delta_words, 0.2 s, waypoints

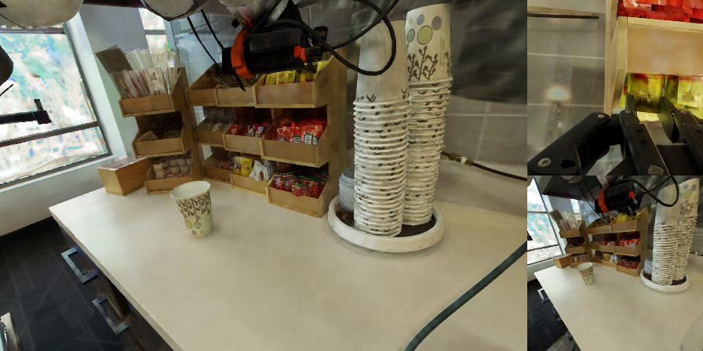R 86 8 563, 44 55 71, -85 0 53, 27. Camera 338, -5 38 92, 99 12 0

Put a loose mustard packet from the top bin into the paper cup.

R left 2 up 33 near 2 tipaway 2 tipright 1 close 27
